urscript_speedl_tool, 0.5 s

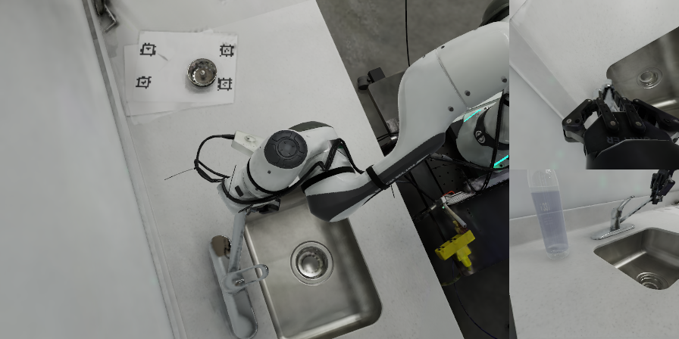R -31 1067 234, -24 97 -7, 94 22 -24, 32. Camera 1193, 0 96 29, 100 0 0

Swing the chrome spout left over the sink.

speedl(in_tool([-0.027, 0.124, -0.025, 0.04, -0.05, 0.71]), a=5)
rq_move(162)
